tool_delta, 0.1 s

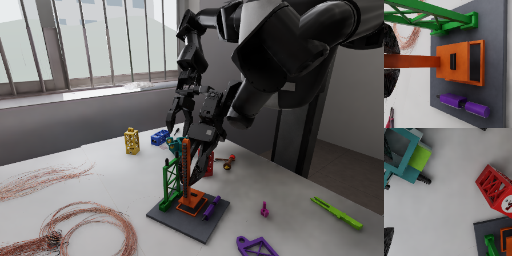R -60 379 849, -20 86 -46, -59 -48 -65, 83. L -11 366 517, -35 71 -61, 87 0 -49, 18. Camera 479, 0 38 93, 100 -1 0

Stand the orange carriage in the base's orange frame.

R486470488519498532499 L500500500500500500485
